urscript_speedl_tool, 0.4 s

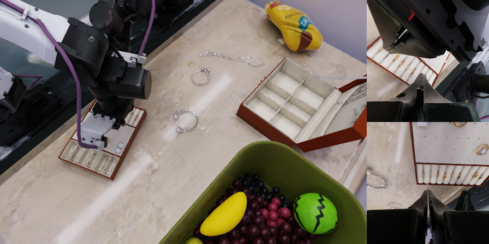R -142 550 315, 3 100 0, -95 3 31, 1. L -197 555 355, -9 49 -87, -82 -53 -22, 0. Camera 622, 0 89 45, 100 0 0

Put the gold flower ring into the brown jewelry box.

speedl(in_tool([-0.011, -0.039, -0.007, 0.25, -0.14, -0.38]), a=5) # right
rq_move(255) # right
speedl(in_tool([0.053, -0.092, -0.055, -0.23, 0.01, 0.42]), a=5) # left
rq_move(255) # left
